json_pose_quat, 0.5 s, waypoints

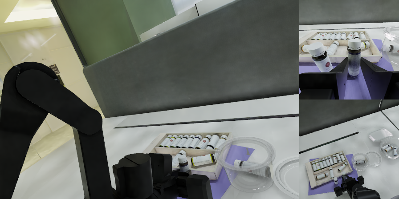R 400 -84 40, 95 0 -31, -1 -100 -1, 22. Camera 74 -336 359, 75 61 -25, 51 -78 -37
{"arm": {"position": [0.400, -0.084, 0.040], "rotation": [0.004, -0.810, 0.006, -0.587], "gripper": 0.022}}

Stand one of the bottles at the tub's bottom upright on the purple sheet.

{"arm": {"position": [0.390, -0.083, 0.038], "rotation": [0.008, -0.815, 0.006, -0.579], "gripper": 0.020}}
